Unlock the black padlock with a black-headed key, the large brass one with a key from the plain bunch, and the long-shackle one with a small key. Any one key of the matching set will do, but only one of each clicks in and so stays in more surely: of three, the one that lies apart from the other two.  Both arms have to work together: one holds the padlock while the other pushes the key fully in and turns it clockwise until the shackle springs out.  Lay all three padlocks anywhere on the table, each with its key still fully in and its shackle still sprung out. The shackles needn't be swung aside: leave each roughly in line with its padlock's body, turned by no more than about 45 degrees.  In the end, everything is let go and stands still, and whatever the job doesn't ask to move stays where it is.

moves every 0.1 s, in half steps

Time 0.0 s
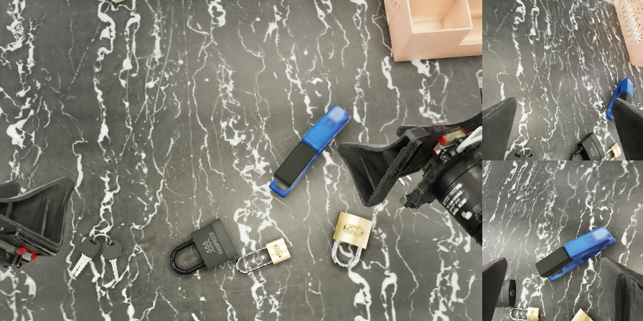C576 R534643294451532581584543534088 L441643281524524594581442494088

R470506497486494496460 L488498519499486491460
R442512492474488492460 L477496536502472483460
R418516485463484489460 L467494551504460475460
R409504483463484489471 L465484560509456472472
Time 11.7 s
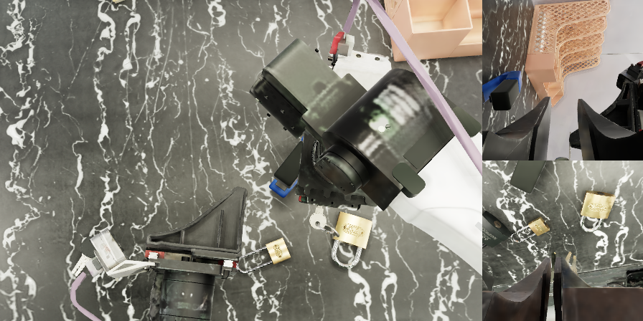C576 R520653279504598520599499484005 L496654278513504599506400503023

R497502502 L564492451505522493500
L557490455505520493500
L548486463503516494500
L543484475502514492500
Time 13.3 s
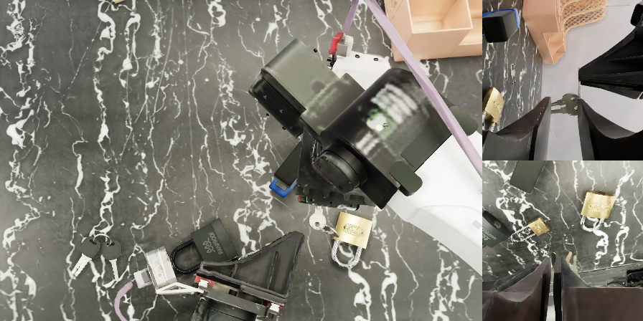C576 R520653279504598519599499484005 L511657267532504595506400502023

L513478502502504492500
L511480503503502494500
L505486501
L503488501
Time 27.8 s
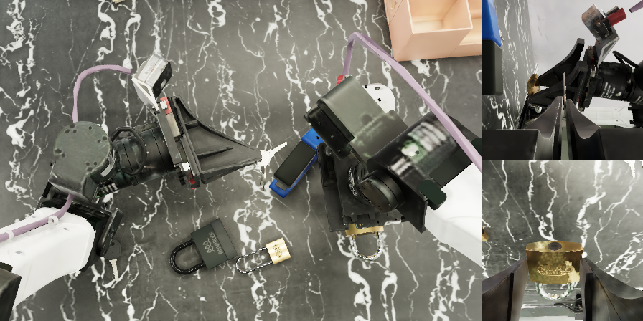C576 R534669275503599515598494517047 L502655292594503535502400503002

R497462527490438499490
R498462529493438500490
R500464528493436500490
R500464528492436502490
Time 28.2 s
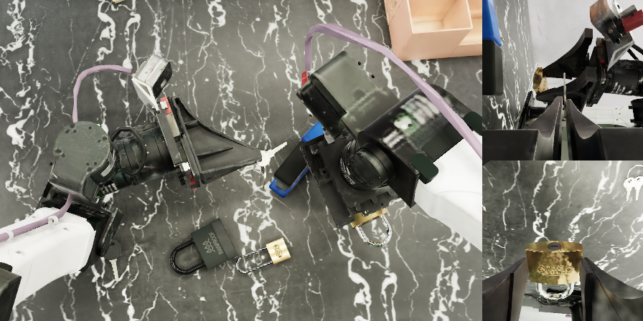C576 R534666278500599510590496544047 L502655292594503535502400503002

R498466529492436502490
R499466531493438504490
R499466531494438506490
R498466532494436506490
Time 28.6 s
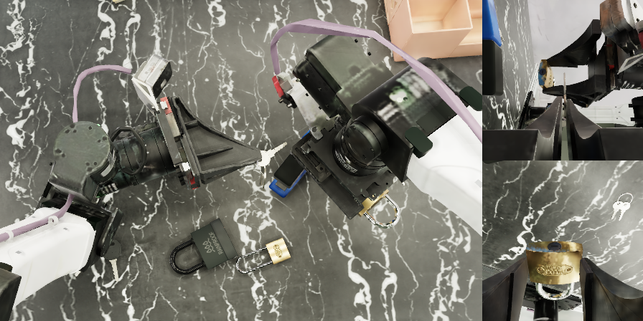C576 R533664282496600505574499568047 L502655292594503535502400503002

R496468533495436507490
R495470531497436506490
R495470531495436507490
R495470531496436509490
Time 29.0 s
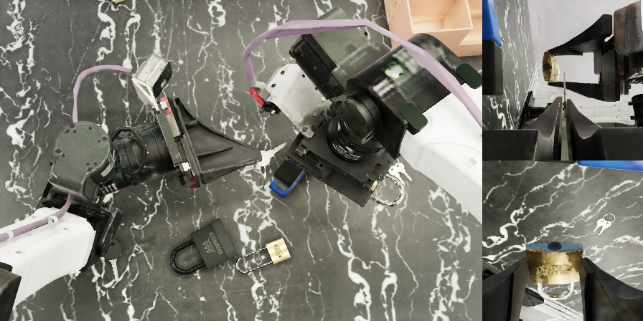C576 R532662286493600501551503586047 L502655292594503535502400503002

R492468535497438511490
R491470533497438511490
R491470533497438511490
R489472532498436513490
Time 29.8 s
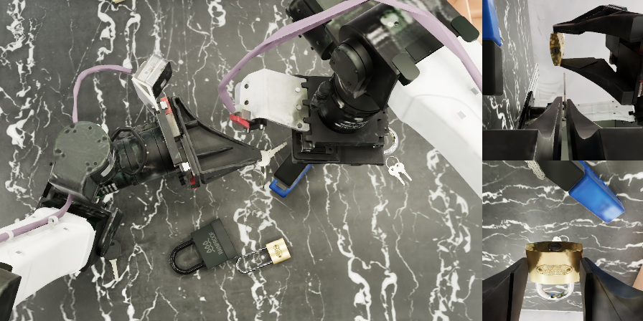C576 R528659295485599492495507600047 L502655292594503535502400503002

R484474528501438518490
R484474528501438518490
R481474527502438520490
R478476522502442520490
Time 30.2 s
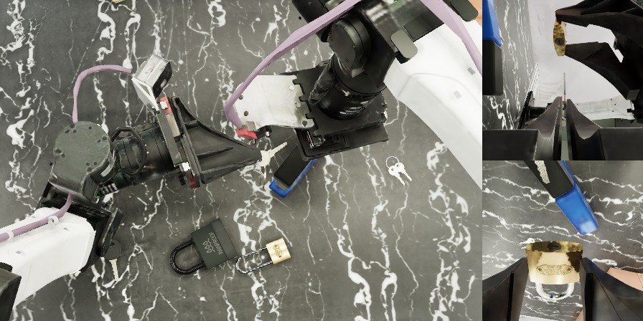C576 R526657299482598489467505594047 L502655292594503535502400503002

R480476517501448518490
R482478508501464513490 L507500505
R486480504502478511490 L514500508
R491482496500488507490 L518500511
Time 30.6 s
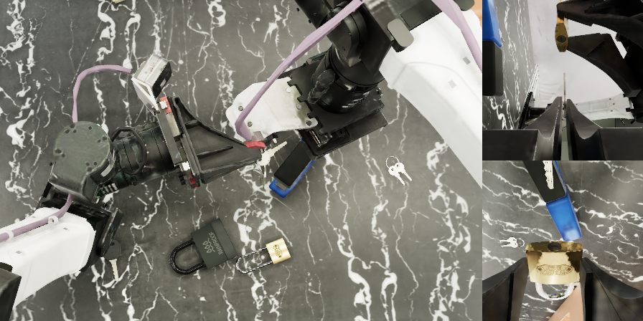C576 R524657301479597486452502587047 L502655292594503535502400503002

R491482496500494507490 L521500513
R490482494499496505490 L525502515
R490482494499498505490 L526504517
R490482494499498505490 L523512516496500500499
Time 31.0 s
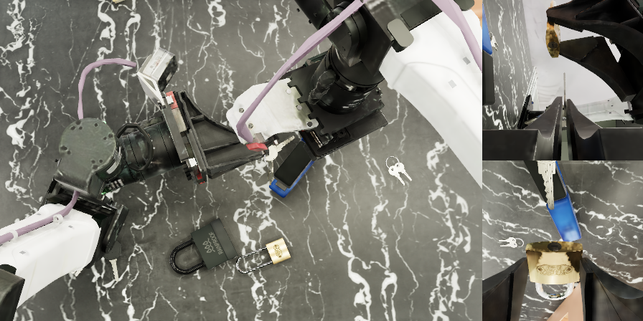C576 R524657301479597485451503587047 L505653293594501535501400500002

R490482494500498504490 L520518514494500501499
R491482496501498506490 L513520511494500501499
R491482496500498504490 L510518510494502501499
R492482498 L509514508
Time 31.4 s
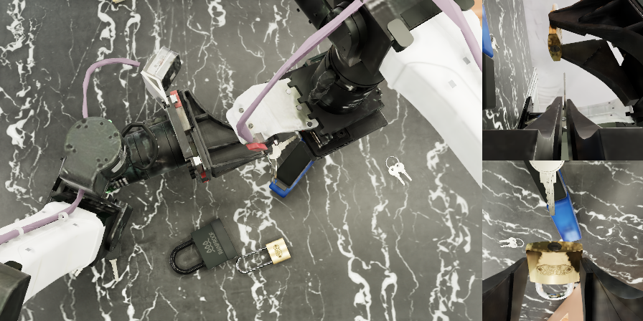C576 R523657301479597485451503587047 L505653294594501535501400500002

R491482496 L509512508
R494486497 L507512505
R498494497 L505510501
R499496498 L504506500
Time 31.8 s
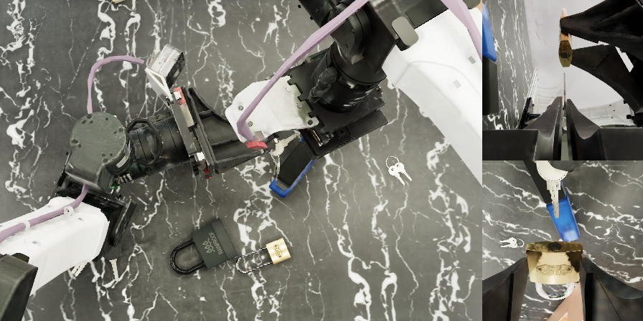C576 R523655301478596485451502587047 L506655295594501535501400502002

L502504499
hold
hold
hold
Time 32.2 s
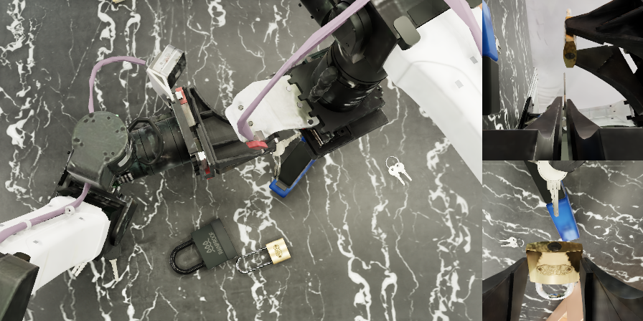C576 R523654301477596485450502587047 L507655295594502535501400503002

hold
L506498503
L512496505
L517494509
L518494511
L512498509
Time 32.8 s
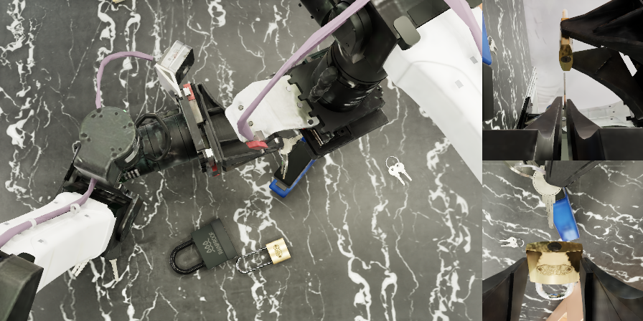C576 R523654301477596485450502587047 L509654295594502533501400502002

L512500512
L512500512
L512500512
L508500509
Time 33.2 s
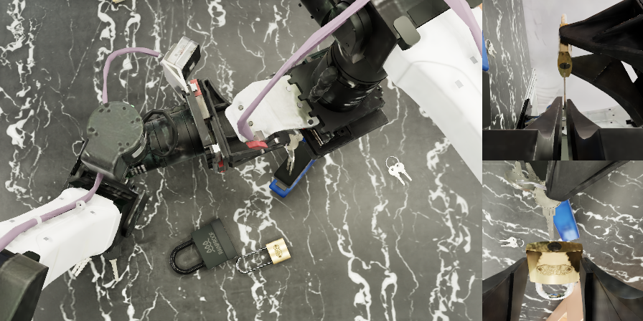C576 R523654301477596485450502587047 L511654296594502533501400502002

L503500505
L500502504
L500500504
L500500504
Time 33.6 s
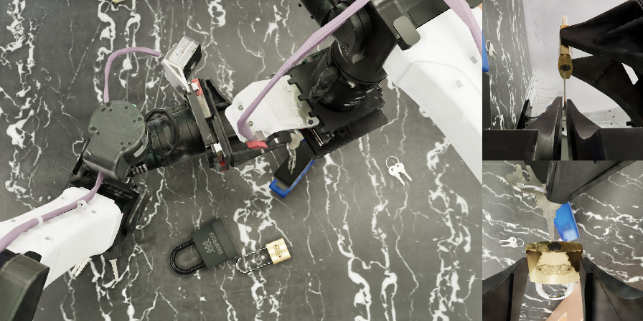C576 R523654301477596485450502587047 L511654297594502534501400503002

L500500504
L499498503
L499498503
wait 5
R497500499
R496500498
R494500497
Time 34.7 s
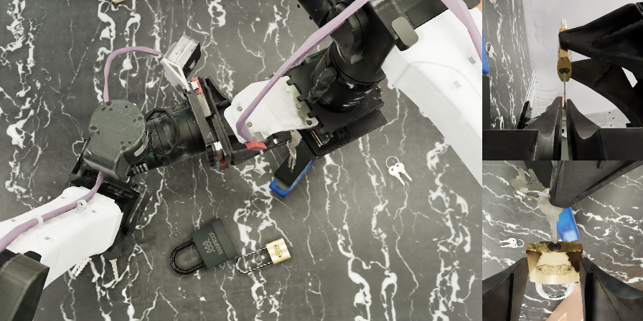C576 R522654300478596485450502586047 L511654297594502534501400503002

R493500495
R494500497
R494500497
hold
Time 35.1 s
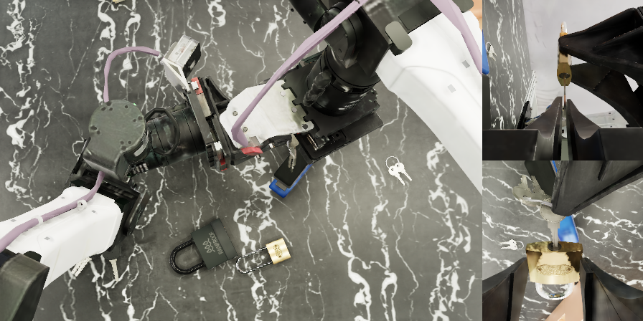C576 R521654300478596485449502586047 L511654297594502534501400503002

hold
hold
hold
hold
L499500503
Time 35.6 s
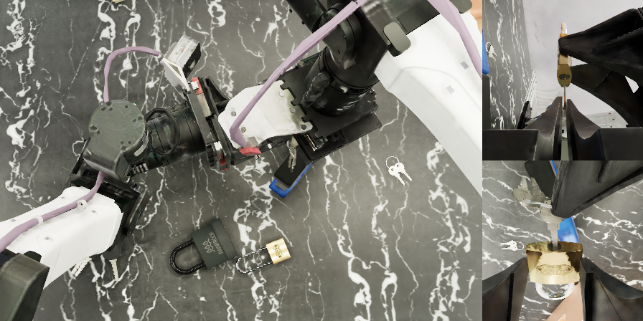C576 R521654299478596485449502586047 L511654297594502534501400503002

R500500500
R497502502501502502490 L503496501503500501499
R494502506504500502490 L505494497507502500499
R491502505 L507496496505502501499
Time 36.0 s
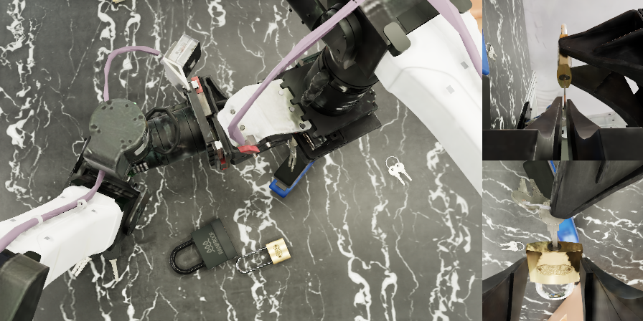C576 R521654300477596485450502587047 L511654298594502535502400503002

R491500505 L509500495
R492498502 L508504498500502500499
R493496500 L508506498497502499499
R495498496 L507504500
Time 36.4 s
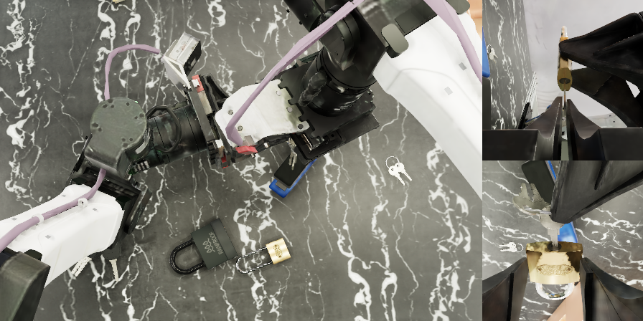C576 R520654300477596486450501587047 L511654298594502535502400502002

R498500489497500499490 L506500503495498496499
R501502486 L505496504498498497499
R503504482494500497490 L506492506500496496499
R502502480494500497490 L506496506503496498499
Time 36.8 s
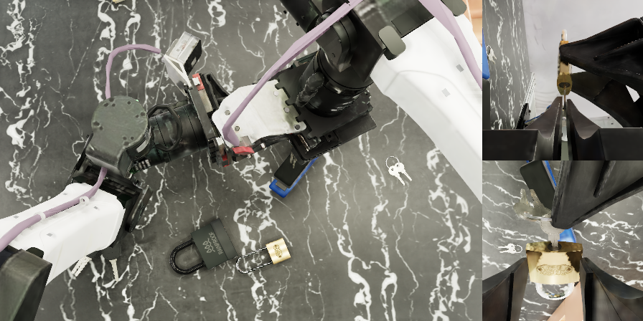C576 R519655300477596486450501587047 L512654299594502535501400504002

R499500478492498498490 L506498506
R494498478494498501490 L506500506505496501499
R489496477493496504490 L507502505506496503499
R483498480494496506490 L508502502505498501499
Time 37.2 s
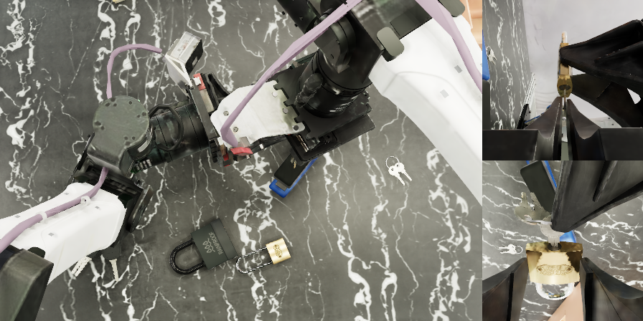C576 R519655299477596486451501587047 L512654299594502535501400503002

R478498483495496507490 L512500500
R475498485495496512490 L512498497503500501499
R470498488496494514490 L514496496502502499499
R470498485495494512490 L514496496
R472498484495494512490 L514496496
R472498484495494512490 L513496495
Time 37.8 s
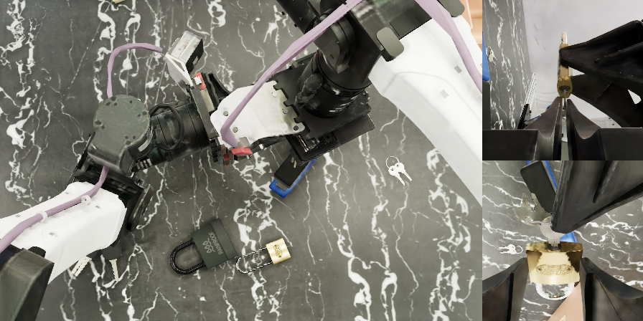C576 R519655299477596486451501587047 L512654299594502535501400503002

R472498484495494512490 L513496495
R472498484495494512490 L513496495
R473498486495496512490 L509496495
R474498487495496512490 L509496495
R474498487495496512490 L509496495
R473498486495496512490 L509494495517502509499
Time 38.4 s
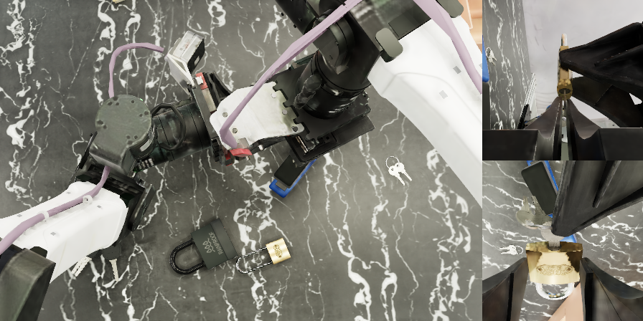C576 R519655299477596486450501587047 L513654299594502535501400503002

R473498486497496511490 L509492495531502517499
R473498486495496512490 L510492494544502523499
R470498485495496512490 L507490492549500529499
R470496485495494515490 L507490492551500533499
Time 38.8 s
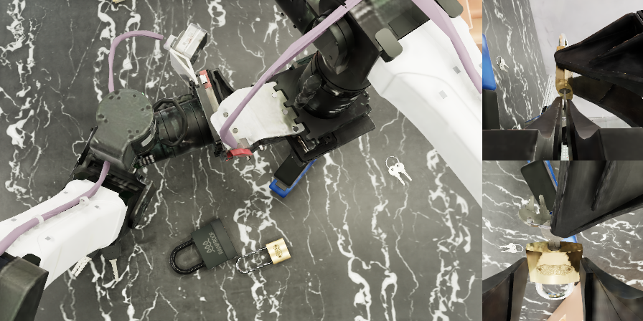C576 R519655299478597486451501587047 L513653299594504535510402486002

R470496485495494515490 L506490490554500533499
R470496485495494515490 L506490490555500535499
R470496485495494515490 L507490489555502535499
R470496485495494515490 L506492490541502527499
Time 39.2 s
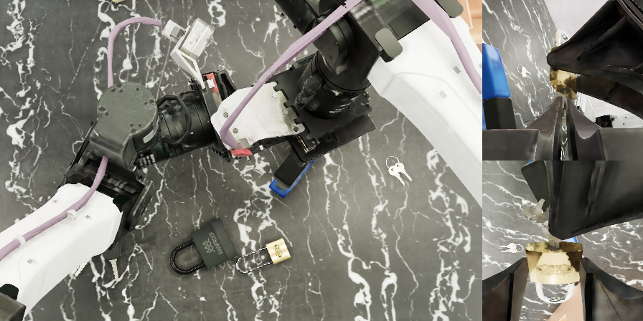C576 R519655299478597486451501587047 L513652299593509536523410463002

R469496486495494515490 L506494490526502517499
R469496486495494515490 L505496493515500510500
R469496486495494515490 L505496493508500507500
R469496486496494514490 L505496493506500506500
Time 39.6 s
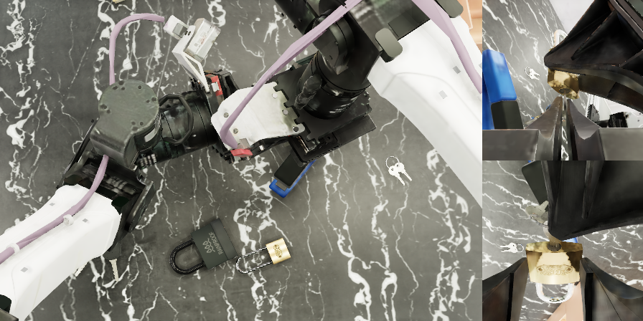C576 R519655299478597486451501587047 L513652299593510536527414456001

R469496486495494515490 L504496491
R469496486495494515490 L504496491
R468496484495494515490 L504498491
R470496480494494513490 L501496495488498495500
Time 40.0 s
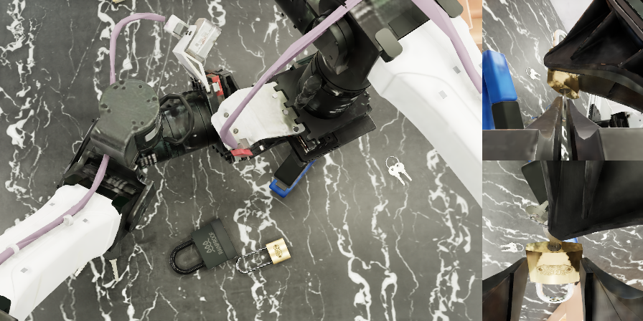C576 R520655299478597486451501587047 L513652299593510536527415455001

R473498477491496512490 L499496498476496486500
R476498479493496511490 L497500499462498478500
R480498482493496508490 L497502499453498472500
R485498486495496507490 L496502500450498466500
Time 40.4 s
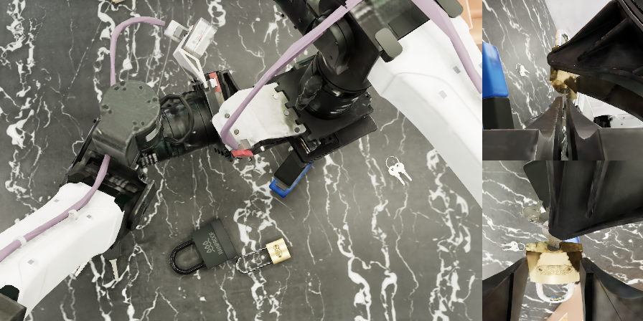C576 R520655299479597486451502587047 L514653299593509535520407470001

R488498491497498506490 L493504500446498467500
R491498492497498506490 L491504496446498467500
R492498493497498506490 L488506495444498468500
R491498492497498506490 L488504495460498475500
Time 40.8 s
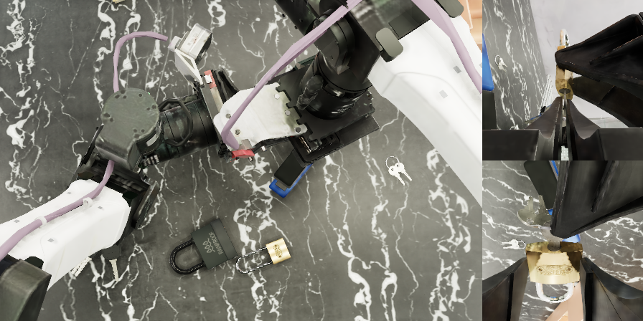C576 R521655299480597486451502587047 L514654299594504535507400493001

R491498492497498506490 L488500495474500483500
R491498492497498506490 L488500495485500490520
R491498492497498506490 L488498495493500495520
R489498493497498506490 L488498495495500496517
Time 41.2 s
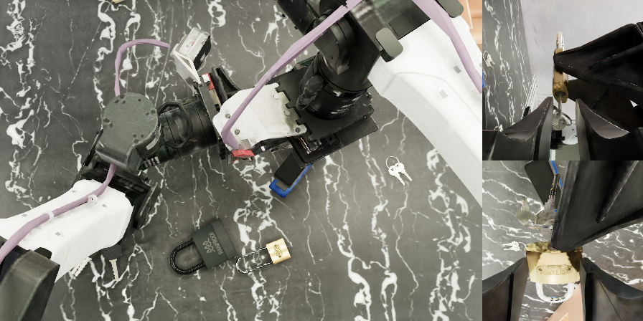C576 R520655299479597485451502587047 L514653299594501535501400501019

R493498495 L488506495
L488508495
R505498501 L490510494
R509500504 L493506495
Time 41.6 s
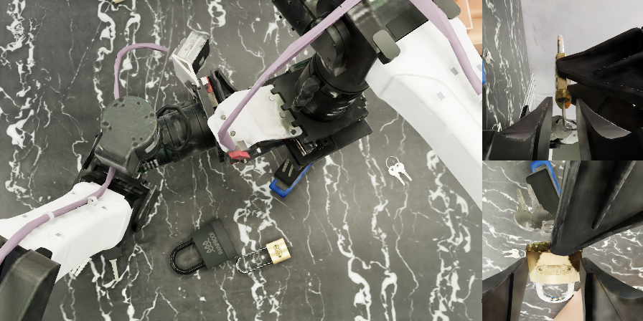C576 R518655298476596484450502587047 L514654299594502535501400503020

R522500510 L477502492
R532500516 L460498491
R549502497502506496490 L445496488
R567504480502512496490 L438484490
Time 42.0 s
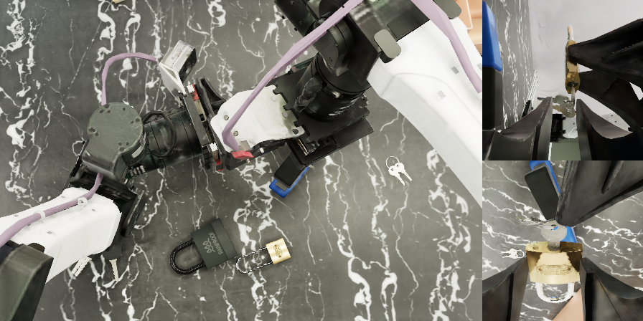C576 R520657297476596483450503587047 L508658297594504535502400507020

R576506456504518495490 L457474490508500498500
R567496445508522498490 L478464494512502497500
R556500442511524498490 L497462495512502497500
R553512444511526498490 L501466497512502497500
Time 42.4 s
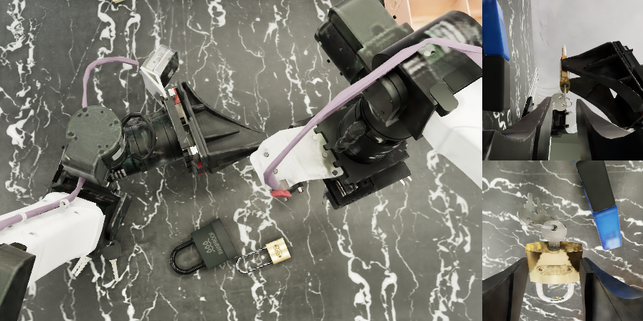C576 R530658286476596484456504590047 L504657297593504535502400507020

R551526445508526498490 L501468497511502498500
R550532448507526496490 L501470497511502498500
R549536449507526496490 L502472499510502497500
R547538450507526496490 L500482500506500499500
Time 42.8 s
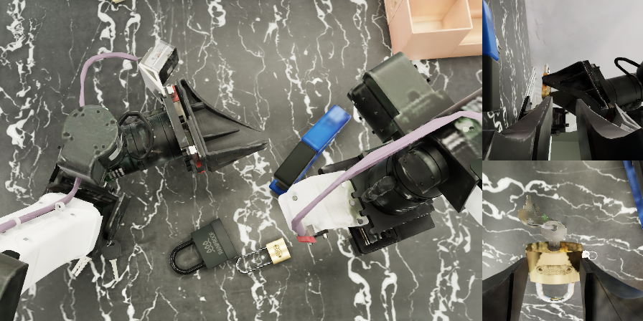C576 R537664274475596486465504594047 L504654296594502535501400504020

R547542450507526496490 L501494502
R546546452507524496490
R545550453507524496490
R545552453505524497490
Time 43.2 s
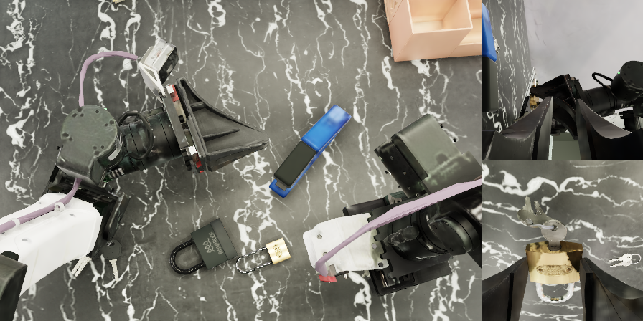C576 R544671263474596489473504596047 L504654296594502535501400503020

R541556471505522497490
R537556488505518497490
R526544506505514497490
R524540521505512497490
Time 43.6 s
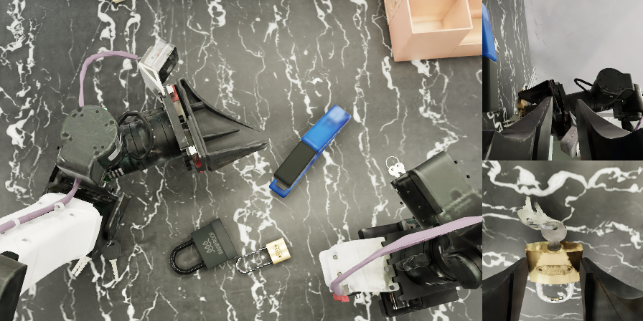C576 R549679258473596490479504598047 L504654296594502535501400503020

R521532527507508496490
R522532529505506497490
R519528521501504495490
R518526519501502495490
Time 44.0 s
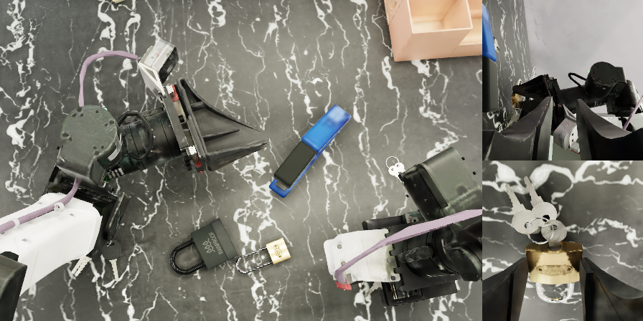C576 R550682261472596493482502598047 L504654296594502535501400503020

R517524518501500495490
R519524517501500495490
R521524516499500494490
R521524516499500494490
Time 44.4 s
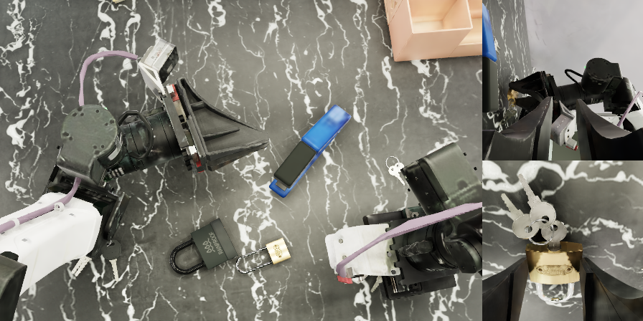C576 R551684263472596494482501598047 L504654296594502535501400503020

R519526517499500494490
R516520512499500494490
R516516507499500494490
R514512504499500494490
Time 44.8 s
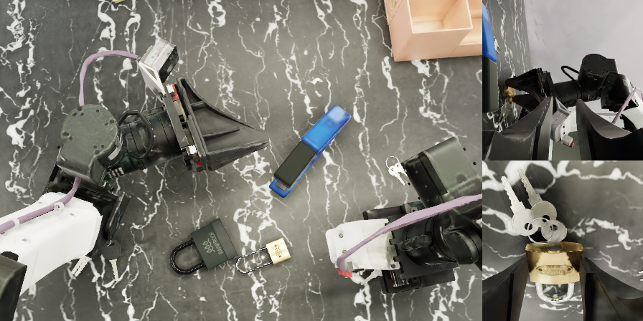C576 R551686264472596494482500598047 L504654296594502535501400503020

R514510501499500494490
R516510500499502494490
R516510500499502494490
R514510501499502494490
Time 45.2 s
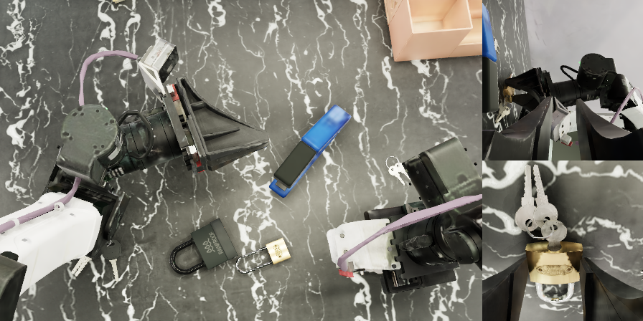C576 R552687264472596494482501598047 L504654296594502535501400503020

R510506501
R505504501
R504502500
R504502500
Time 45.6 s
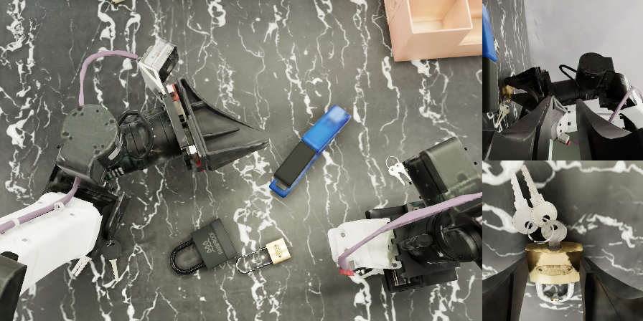C576 R553687265474596494483501598047 L504654296594502535501400503020

hold
hold
hold
hold
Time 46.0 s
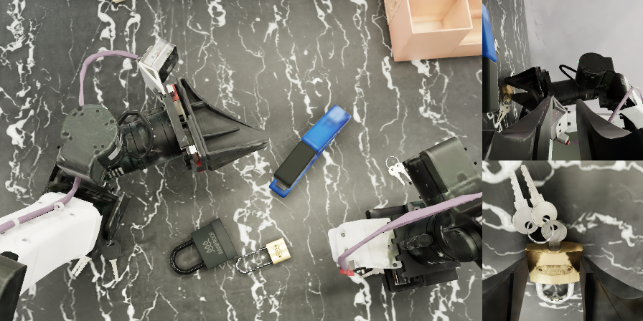C576 R553687265474596495483501598047 L504654296594502535501400503020

hold
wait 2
R499500498497500499515
R499500498497500499515
R499500498497500499514
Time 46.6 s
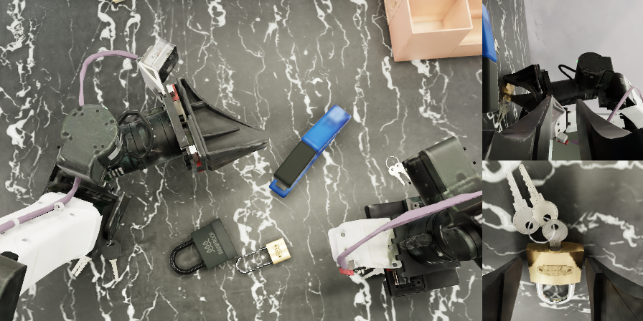C576 R553688265475597494483502598059 L504654296594502535501400503020

hold
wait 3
R498472501
R498448501
R498424504
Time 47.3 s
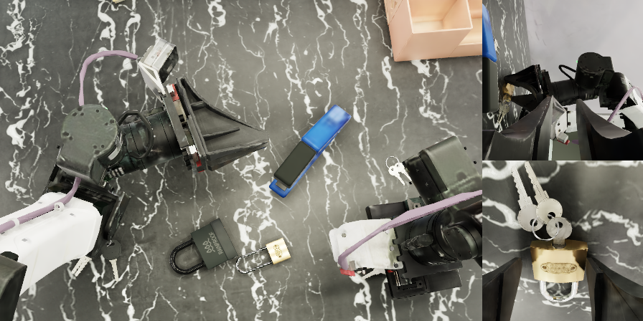C576 R554686264476597493483503598060 L504654296594502535501400503020

R493402508
R495416519503516501460 L504502491500508500510
R499440526499532498460 L506502483500516500510
R504462530495548496461 L510504473500522500508
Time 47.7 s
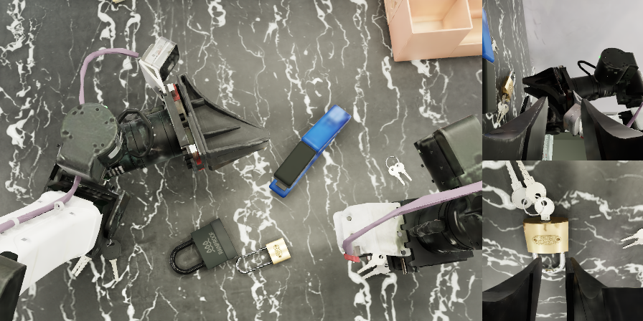C576 R553676268475597497489501599020 L505653296594501533500400502029

R503472537494558494488 L510510466500528500500
R497474543497562495493 L510518462497530502500
R496472549500564496500 L507522461497532502500
R495472551501566497500 L506528459495532503500
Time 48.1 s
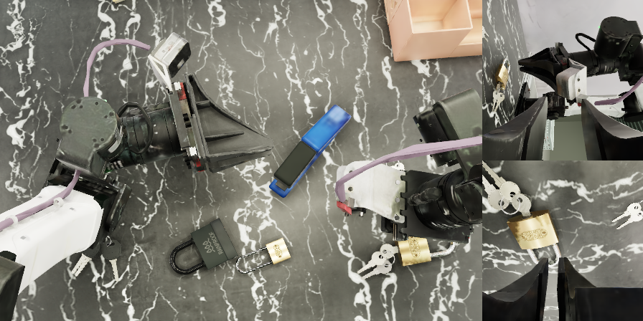C576 R554675273479598499515504599010 L506650293597499522499400499030

R494472554502568496500 L506534459493534504500
R494474557503568498500 L505540458490534503500
R492474558504568500500 L505544458489534504500
R490474562507568500500 L503542457489534504500
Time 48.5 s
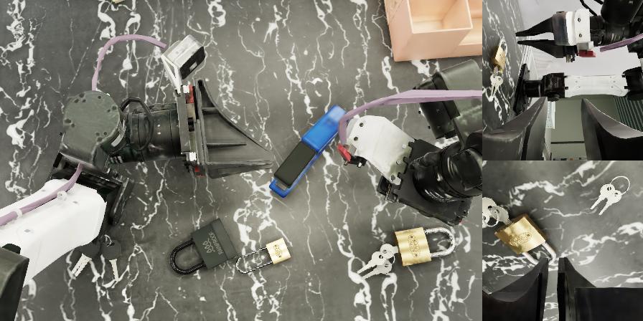C576 R555674279483598503543505590010 L506651289600499510499400498030

R490476566509568499500 L502538455490534503500
R486484568511566503500 L500534456490534503500
R487492570514566504500 L500536456490534503500
R489506560516556507500 L500534461490530503500
